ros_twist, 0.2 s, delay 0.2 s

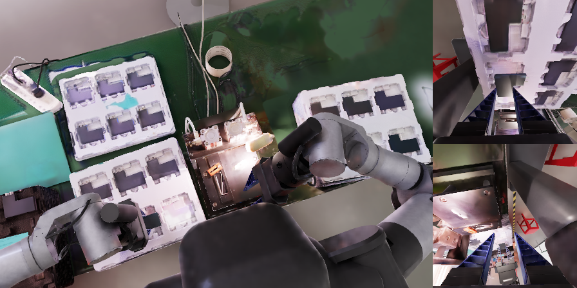R 194 -114 174, -13 46 -88, -98 5 17, 46. L 220 167 132, 1 -12 -99, 100 5 0, 37. Camera 129 -1 1085, 24 -8 -97, -31 -95 0

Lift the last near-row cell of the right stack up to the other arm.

right_twist: {linear: {x: 0.002, y: -0.140, z: -0.003}, angular: {x: 0.00, y: 0.00, z: 0.00}}
right_gripper: {position: 0.045}
left_twist: {linear: {x: -0.011, y: 0.011, z: -0.017}, angular: {x: 0.00, y: 0.00, z: 0.00}}
left_gripper: {position: 0.022}
